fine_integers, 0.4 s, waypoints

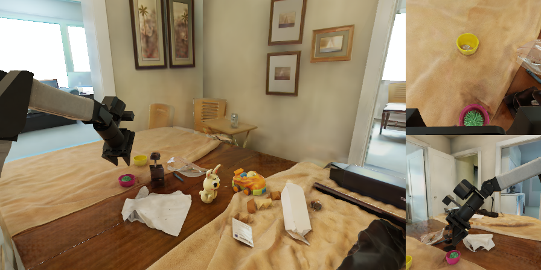R 412 300 101, 49 48 -73, 70 -71 0, 41. Camera 126 -466 437, 63 72 -29, 76 -65 0
41157,30040,10095,-24935,-10189,-9782,4127

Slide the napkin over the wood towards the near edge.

40332,21560,13631,-26381,-7868,-10259,2688
